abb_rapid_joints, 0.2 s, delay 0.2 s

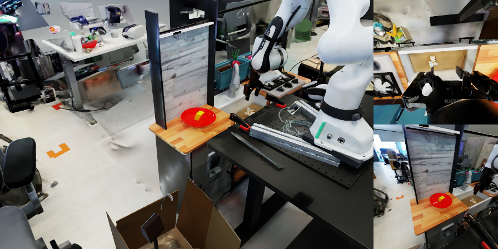R joints -31 48 6 -120 -22 172 -4, 516 -203 64, 8 -1 -100, 2 100 -1, 71. Camera -324 948 832, 64 -52 -57, -64 -77 0
MoveAbsJ [-30.8,48.2,5.6,-119.8,-21.7,172.1,-4.3], vmax, fine, tool0;
g_MoveTo 70.7;

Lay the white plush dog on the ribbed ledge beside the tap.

MoveAbsJ [-34.6,60.1,7.2,-106.1,-23.4,166.3,-13.6], vmax, fine, tool0;
g_MoveTo 70.1;
